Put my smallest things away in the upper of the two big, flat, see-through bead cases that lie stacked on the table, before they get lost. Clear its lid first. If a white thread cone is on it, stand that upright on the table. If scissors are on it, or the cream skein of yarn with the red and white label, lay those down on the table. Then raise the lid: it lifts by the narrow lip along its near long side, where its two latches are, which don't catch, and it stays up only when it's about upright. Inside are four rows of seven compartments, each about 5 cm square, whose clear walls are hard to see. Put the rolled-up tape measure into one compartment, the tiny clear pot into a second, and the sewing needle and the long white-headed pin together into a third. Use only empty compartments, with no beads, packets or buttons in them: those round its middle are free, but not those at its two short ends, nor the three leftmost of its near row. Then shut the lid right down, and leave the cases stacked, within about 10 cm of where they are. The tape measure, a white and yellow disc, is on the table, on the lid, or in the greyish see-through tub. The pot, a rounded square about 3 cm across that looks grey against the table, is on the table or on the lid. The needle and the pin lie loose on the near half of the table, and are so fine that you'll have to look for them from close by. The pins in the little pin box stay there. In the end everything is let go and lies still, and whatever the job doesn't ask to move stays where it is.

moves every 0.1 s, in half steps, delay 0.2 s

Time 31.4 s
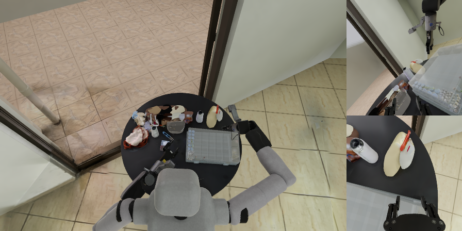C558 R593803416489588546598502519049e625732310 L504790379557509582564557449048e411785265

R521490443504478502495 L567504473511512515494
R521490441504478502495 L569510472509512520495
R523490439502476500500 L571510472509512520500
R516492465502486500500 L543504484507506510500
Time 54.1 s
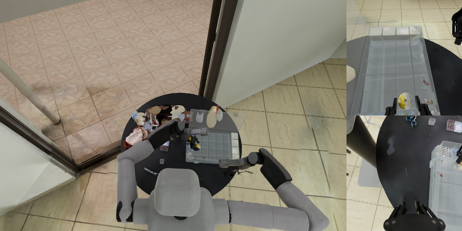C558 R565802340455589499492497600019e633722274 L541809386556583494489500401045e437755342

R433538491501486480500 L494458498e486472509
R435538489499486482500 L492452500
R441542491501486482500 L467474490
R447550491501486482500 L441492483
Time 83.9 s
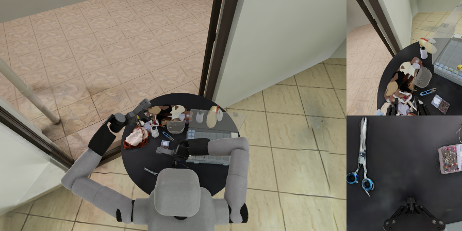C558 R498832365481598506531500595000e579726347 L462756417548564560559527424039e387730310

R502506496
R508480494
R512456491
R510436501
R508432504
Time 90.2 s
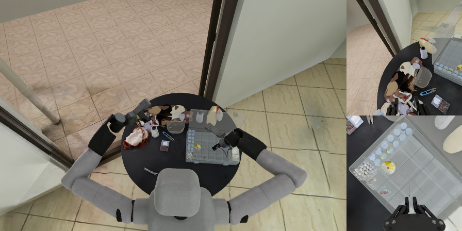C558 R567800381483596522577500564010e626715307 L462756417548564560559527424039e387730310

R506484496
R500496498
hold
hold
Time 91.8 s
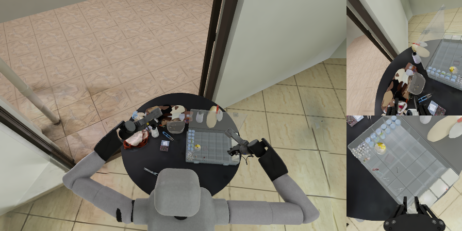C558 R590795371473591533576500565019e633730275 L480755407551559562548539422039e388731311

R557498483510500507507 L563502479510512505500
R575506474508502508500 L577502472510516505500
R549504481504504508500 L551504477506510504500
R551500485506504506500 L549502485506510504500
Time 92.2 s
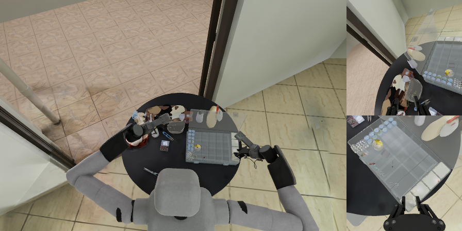C558 R601794368468586539576500565025e631736263 L493755402554557561540546421039e391732316

R561498481508500508500 L563502487510514505500
R573500476509502510500 L577500482510516505500
R549502485506504506500e495488474 L553500485506510504500
R551502485506504506500e495482478 L554500491508510504500
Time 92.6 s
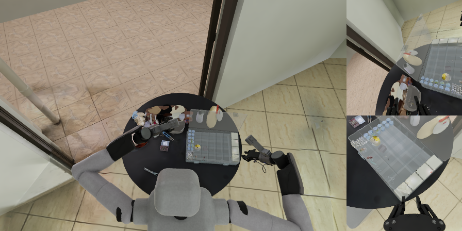C558 R611793365463582543576500565025e630738256 L503754400557555561533552421039e395733322

R563504477506500506500 L566500497510512505500
R577504474508502508500 L578500494510516505500
R549502483506502506500 L550500497506510504500
R522502493e502480496 L550500501506510504500
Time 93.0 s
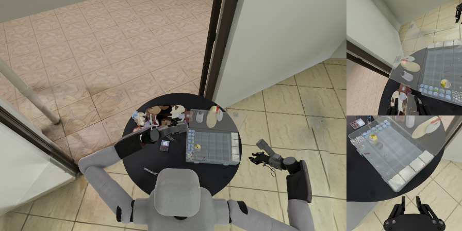C558 R622793361459577548576499566025e628737252 L515754399560553560525559423039e401733329

Re504476500 L563500509510512505500
R504506496 L576500506512514505500
R504504500 L550502503506510504500
R502500502 L548500508506510504500
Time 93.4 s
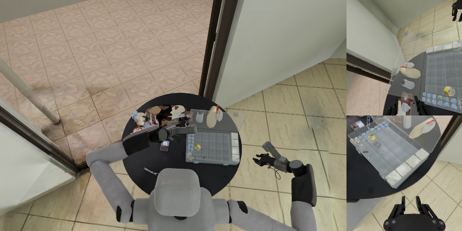C558 R624793360458577549576500565025e628735251 L527754401563551559517564426039e409732335

L561498519510512505500e550500531
L575500516510514507500e560500535
Re502480502 L549502510506508504500
Re502478502 L547502514506508504500
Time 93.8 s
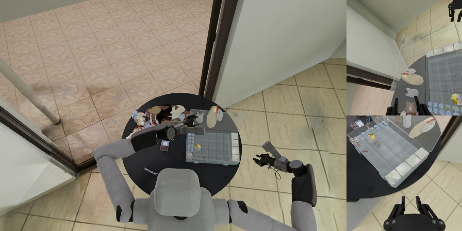C558 R624793361458576550577500564025e628734251 L539753404566550557508570429039e418731341

R502506496 L557500525508512506500
L570500528510514505500
L543500520508508504500
L541502522506506504500
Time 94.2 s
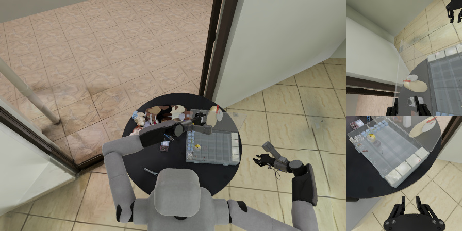C558 R624793360459577549576500565025e629733251 L550753408569548555501574433039e428729346

L554500533508510506500
L562502539510512505500
L537502526506506504500
Re502484500 L518510537
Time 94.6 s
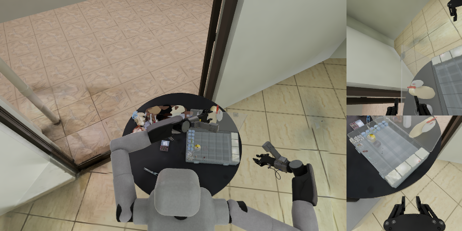C558 R624793360459577549576500565025e629732251 L559753414571547553495578438039e436728348

Re502482500 L515512557
R500504496 L506512544
L503524518
L504540508
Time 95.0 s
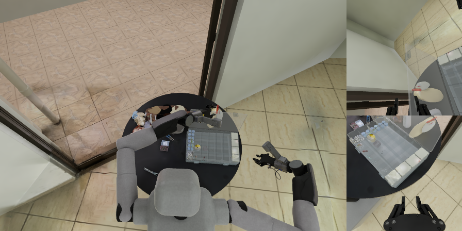C558 R624793360459577549576500565025e629730252 L562754423570547553494578438039e442728349

L501532480502500500494
L495512450504500500494
L496506428506504500489
L494510424506502500492e466528492
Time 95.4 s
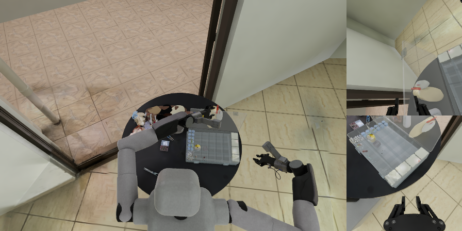C558 R625793360459577549577500564025e629730252 L562758419570546554495580440035e441730349

L494516428504502500495e472532491
Re500488502 L494526428502502500500
Re500486502 L494532424504502500500
R500504496 L494536426504502502500
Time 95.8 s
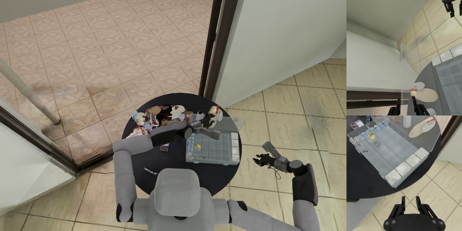C558 R624793361458576550577500564025e629730252 L560758406571542557496583445028e435734347

R500500500 L494544428502502502500
L494550428504502502500
L495552432
L493560434500502502500
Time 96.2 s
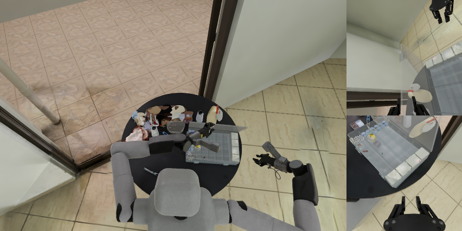C558 R624793360459577549576500565025e629729252 L559764392572537559496587451027e431740345

L491562438504500502500
L491564440502500502500
L491568446502500502500
L491566450504500502500
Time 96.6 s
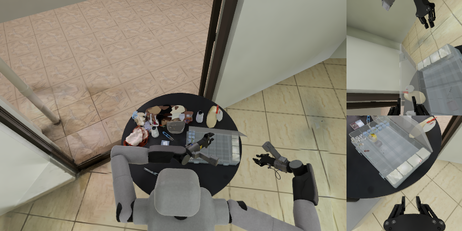C558 R624793360459577549576500565025e629728252 L558772381572534560496589454027e429746343

L492566452504500502500
L494568458504500502500
Re500488502 L494572462504500500500
Re500488502 L496570466504500500500e503550476
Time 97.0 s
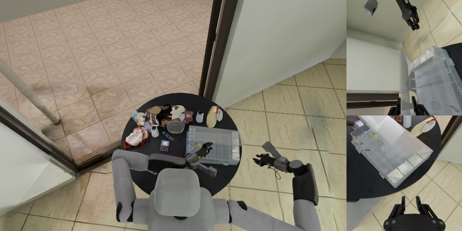C558 R624793361459576549576500564025e629728252 L557785372572530563497591459027e429755340

R502504496 L497574472504500502500
L497576476504500502500
L499558482
L499548482500500500500
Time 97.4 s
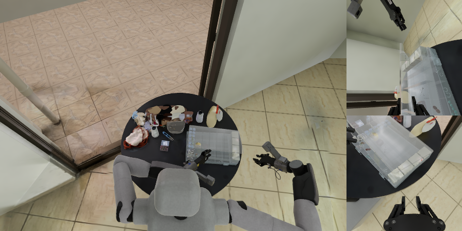C558 R624793360459577549576500565025e629727252 L556796367572528564497593463027e430762337

L499544480
L499544476
L501530480
L501518486500500500506
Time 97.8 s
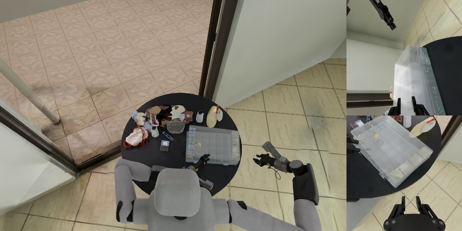C558 R624793360459577549576500565025e629727252 L555805364572527564497593464027e430767334

L501514490500500500506
L487494481500500500512
L470474471500502500509
L457458478500502500505
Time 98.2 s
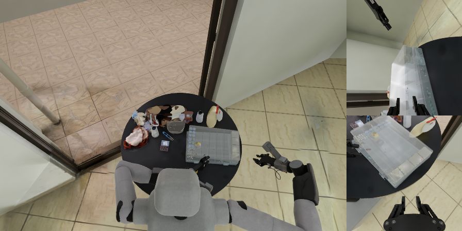C558 R624793360459577549576500565025e629727252 L554807362571527564497593464035e429767332

L449450491
L466464496
L466466502
Re500488502 L456458504
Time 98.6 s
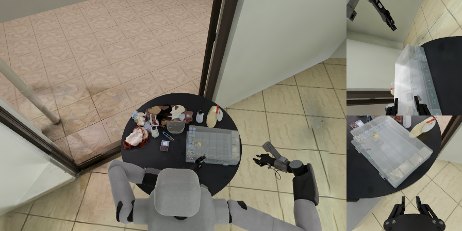C558 R624793360459577549576500565025e629726252 L546798359572527564497593464040e421763332

Re500488502 L466464504e459478488
R500504498 L468466510e461478486
L467468516
L467466522
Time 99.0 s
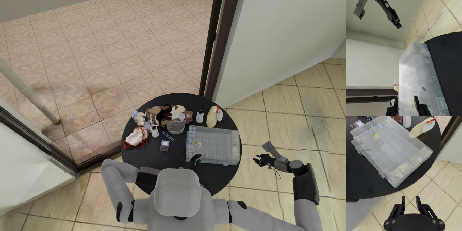C558 R625793360459577549576500564025e629726252 L539792360572528564496593464040e413757330

L481478511
L484482509
L484484509
L485482511
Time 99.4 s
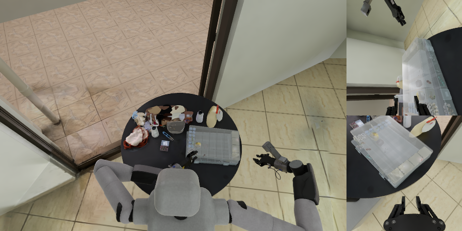C558 R624793360459577549576500565025e629725252 L533787364572528564496593464040e407752328

L486484507
L490486505
L492490504
L494490504
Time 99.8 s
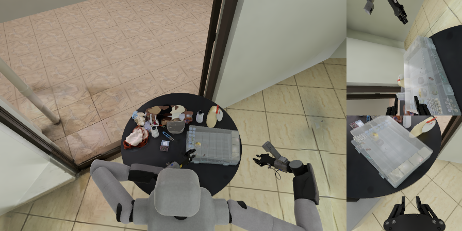C558 R624793360459577549576500565025e629725252 L531785365572528564496593464040e404750327

L494492502
L494490502
L494492502
L496494502
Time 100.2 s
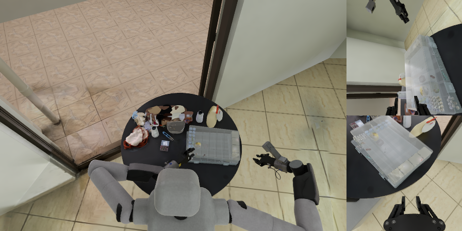C558 R624793360459577549576500565025e629725252 L529783366572528564496593464040e403748326

hold
hold
hold
hold
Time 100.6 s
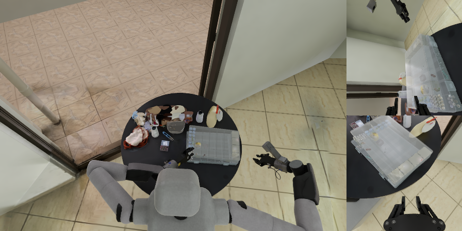C558 R624793360459577549576500565025e629725252 L528783367572527564496593464040e402747326

hold
hold
hold
hold
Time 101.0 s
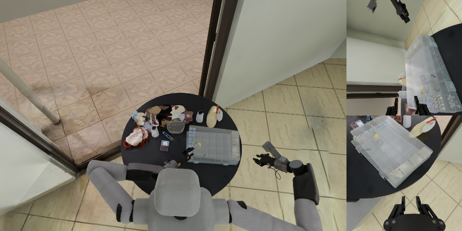C558 R624793360459577549576500565025e629725252 L529783366572527564497593464040e402747326

hold
hold
hold
hold
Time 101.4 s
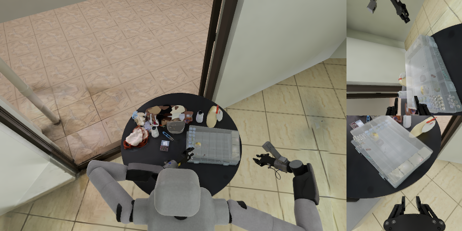C558 R624793360459577549576500565025e629725252 L529783366572527564497593464040e402747326

hold
hold
hold
hold
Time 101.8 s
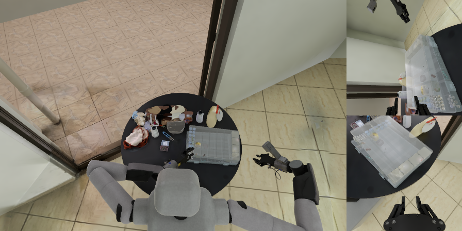C558 R624793360459577549576500565025e629725252 L529783366572527564497593464040e402747326

done
